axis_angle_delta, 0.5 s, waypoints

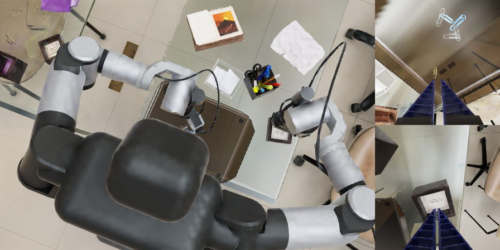R 304 -320 64, 0 1 -100, 0 -100 -1, 7. L 273 29 40, -1 -1 -100, -77 64 0, 14. Camera 109 -67 1408, 7 3 -100, 36 -93 -1

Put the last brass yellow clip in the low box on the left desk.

right position: -0.1 0.0 -0.1; gripper: 0.4
left position: 0.2 -0.6 -1.1; rotation: 0.25 -0.11 -0.96 2.6; gripper: 1.4
